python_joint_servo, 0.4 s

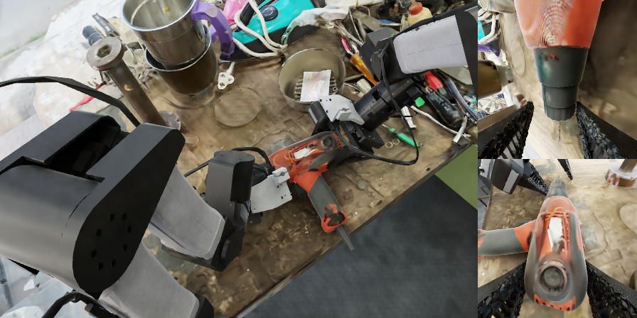R joints 22 143 94 -44 -52 -94, 347 54 40, -33 72 -62, 91 41 0, 69. L joints -14 98 8 40 -18 63, 273 213 44, 66 14 -73, -68 -29 -67, 58. Camera -9 41 677, 46 24 -86, 10 -97 -22
right.servo_j([0.376, 2.504, 1.646, -0.772, -0.912, -1.648])
right.gripper.move(0.069)
left.servo_j([-0.241, 1.715, 0.146, 0.701, -0.315, 1.096])
left.gripper.move(0.058)

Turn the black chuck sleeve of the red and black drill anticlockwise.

right.servo_j([0.376, 2.505, 1.648, -0.773, -0.909, -1.646])
right.gripper.move(0.056)
left.servo_j([-0.234, 1.755, 0.147, 0.738, -0.311, 1.101])
left.gripper.move(0.025)
